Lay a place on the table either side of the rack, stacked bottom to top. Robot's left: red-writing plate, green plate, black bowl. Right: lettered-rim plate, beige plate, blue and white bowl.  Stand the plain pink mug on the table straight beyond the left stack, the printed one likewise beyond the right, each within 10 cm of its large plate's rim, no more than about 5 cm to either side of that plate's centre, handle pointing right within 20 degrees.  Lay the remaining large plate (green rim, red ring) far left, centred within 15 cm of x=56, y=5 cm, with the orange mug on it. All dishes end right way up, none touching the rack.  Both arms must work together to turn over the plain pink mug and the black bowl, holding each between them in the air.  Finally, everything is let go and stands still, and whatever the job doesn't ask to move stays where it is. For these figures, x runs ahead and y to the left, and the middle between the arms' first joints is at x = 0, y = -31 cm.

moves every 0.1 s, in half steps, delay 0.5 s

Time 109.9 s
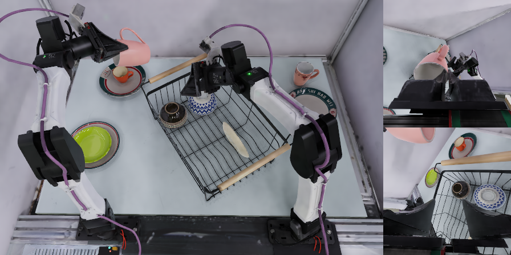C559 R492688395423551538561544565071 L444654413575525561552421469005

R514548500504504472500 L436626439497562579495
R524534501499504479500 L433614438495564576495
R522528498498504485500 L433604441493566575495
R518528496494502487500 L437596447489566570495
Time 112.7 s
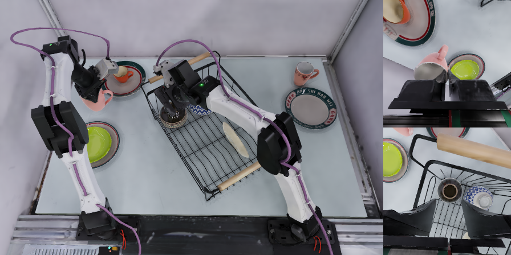C559 R480705394450571549570500571068 L411708402530594517555498416005

L498496501
L498496501
L498496501
R489514512 L498516504498498497495
R478528525503500501500 L495536508494496494495
R471544532 L494548509494496494495
R471552532506500501500 L493560511492496495495
R479542523 L495566510492496495495
R486528516507500503500 L494566509493496497495
R494520506506500501500 L494564506493496497495
R502526499501500497500 L494560501492496498495
R503524498 L493548504493496497495
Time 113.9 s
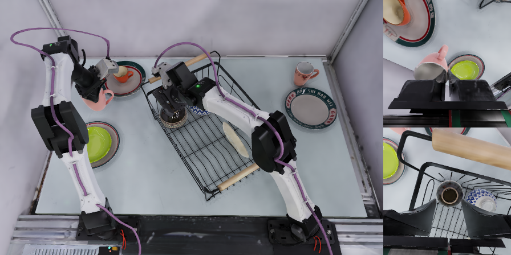C559 R477714398451572549570500571068 L412709402531593517555497416005

R502516496 L494538506494498499495
R502516496 L494534506494496499521
R502516496 L493534504494496499521
R502516496 L494534501493496497519
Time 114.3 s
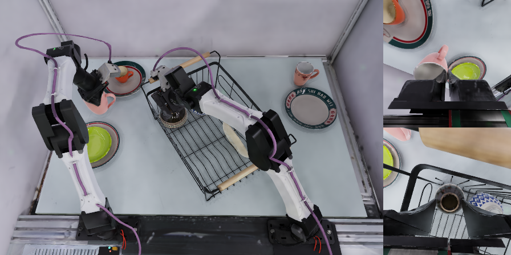C559 R476716399450570550570500571068 L412715401532594515554495416005

R502516496 L493534500492498498500
R504516495 L495534496492498498500
R504514495 L494532494490498499500
R503514493 L494524494492498498500
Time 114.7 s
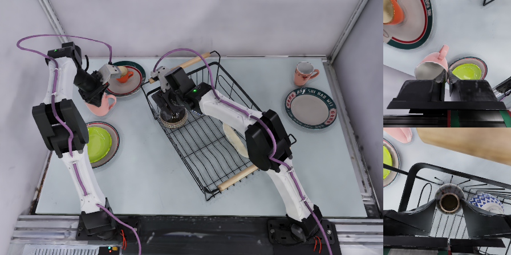C559 R476716399450570550570500571068 L412715402532593516555496416024

R503512493 L496514493494498499500
R503512493 L497506495
R503512493 L500498496
R503510493 L502498496
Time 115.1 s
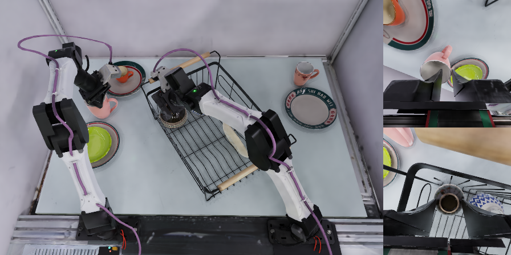C559 R476717400450570551571499571068 L412718403532593515555495416025

R504510495 L502498496
R504510495 L502498496
R504510495 L501496497
R504510495 L502494499
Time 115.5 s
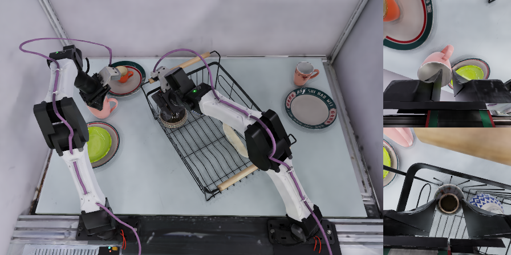C559 R476717400450570551571499571068 L411719403533594514555493417025

R504510495 L500494500
R505510497 L500494500
R505510497 L500494500
R504510495 L501494502
R504510495 L501494502
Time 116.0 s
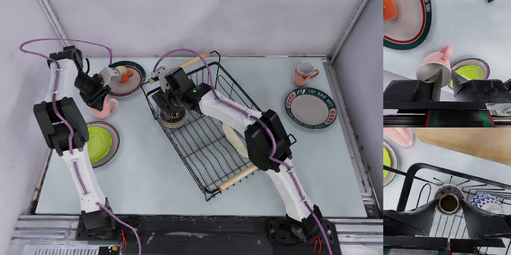C559 R476717400450570551571499571068 L411720402533594513555492417025

R506510494498500497490 L499494503
R510510494498500497490 L499494503
R510510494498500497491 L501496502
R509512492498500497492 L501496502
R509512492496500498493 L499496503
R509512492496500498493 L500496500
R509512492495500496460 L500496500
R506512491495498496490 L500496500
R508514490495498496460 L500496500
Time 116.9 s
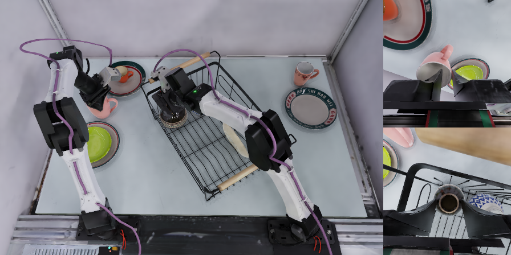C559 R476716400449569551571499571066 L411720402533594513555492417025

R508518490494500494460 L500496500
R508518490494500494460
R508518490494498494460
R508514490494500494490
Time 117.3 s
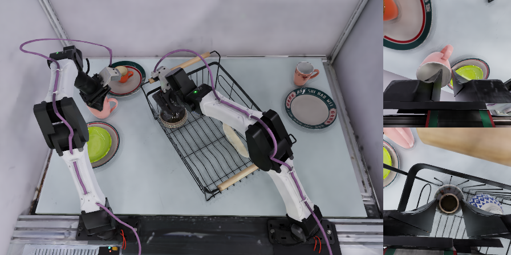C559 R476715400449568552571499571057 L411720402533594513555492417025

R510512489494500494490
R509510488493500493490
R511508488493500493490
R516492483492500491490
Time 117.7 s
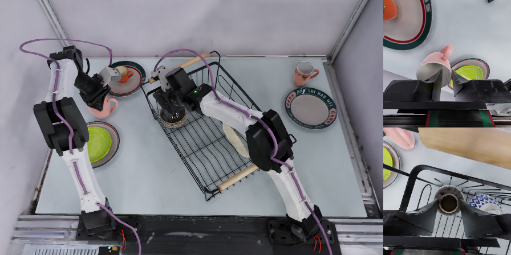C559 R476715400449568552571499571057 L411720402533594513555492417025

R522476479490500492490
R525456475490500492490
R526438474492500491490
R524418474494498494490
R520398478
R509382492506500506490
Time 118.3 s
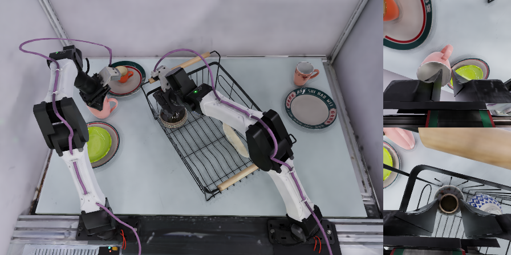C559 R476715400449569552571499571056 L411719402533594514555493417025

R497364502514500515490
R485364514520500521490
R475368525525500525490
R470368531529500527490
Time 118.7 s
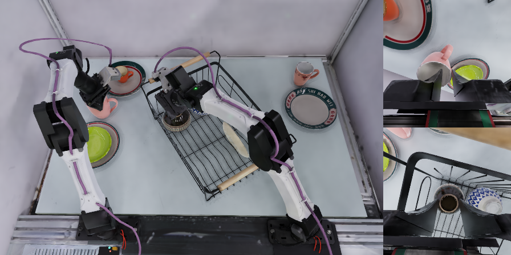C559 R480715395455577545570499571055 L411719402533594514555493417025

R466368533530500529490
R466368536531500530490
R466368536531500530490
R467374534530500529490
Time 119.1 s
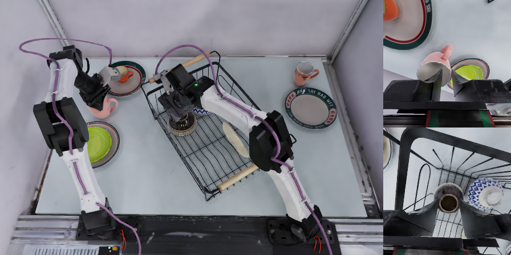C559 R484715391461583540570499571055 L411719402533594514555493417025

R471384530526500526490
R477402524523500521490
R483432515517500516490
R491470508508500509490
